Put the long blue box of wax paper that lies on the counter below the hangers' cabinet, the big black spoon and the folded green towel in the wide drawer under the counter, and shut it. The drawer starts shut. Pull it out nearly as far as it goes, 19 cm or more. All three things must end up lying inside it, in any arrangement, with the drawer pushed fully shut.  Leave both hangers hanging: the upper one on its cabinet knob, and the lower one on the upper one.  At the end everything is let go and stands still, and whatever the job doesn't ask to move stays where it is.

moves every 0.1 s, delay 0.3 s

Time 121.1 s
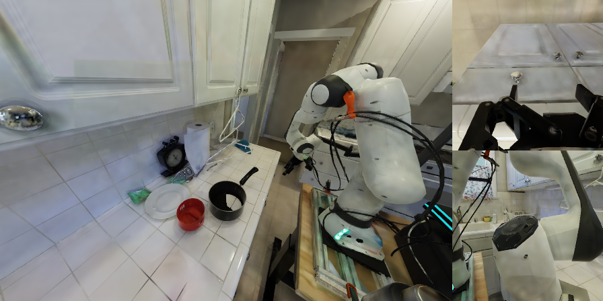C531 R623656440474595515451500413088e605500376

done
